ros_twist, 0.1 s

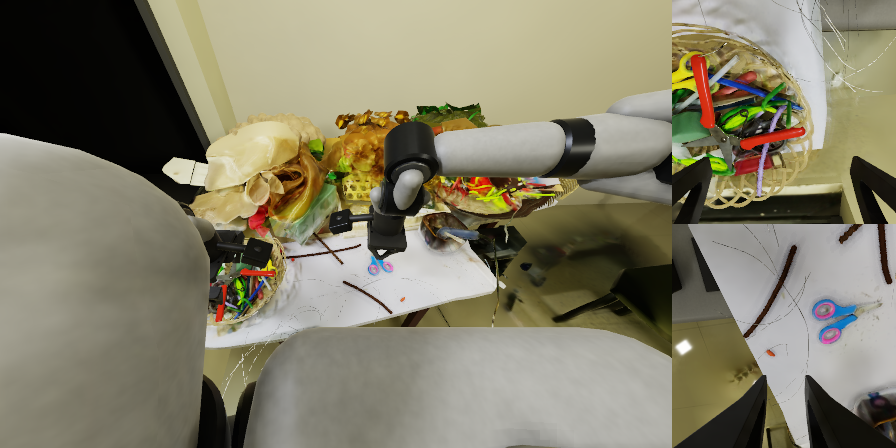R 349 -34 191, 5 0 -100, 99 -9 5, 24. L 281 282 190, -1 0 -100, -100 3 1, 89. Base. Camera 63 61 574, 69 0 -72, 0 -100 0

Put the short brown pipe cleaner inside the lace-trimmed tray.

right_twist: {linear: {x: 0.000, y: 0.000, z: 0.000}, angular: {x: 0.00, y: 0.00, z: 0.00}}
right_gripper: {position: 0.024}
left_twist: {linear: {x: 0.000, y: 0.000, z: 0.000}, angular: {x: 0.00, y: 0.00, z: 0.00}}
left_gripper: {position: 0.089}
cmd_vel: {linear: {x: 0.049, y: -0.001}, angular: {z: 0.00}}
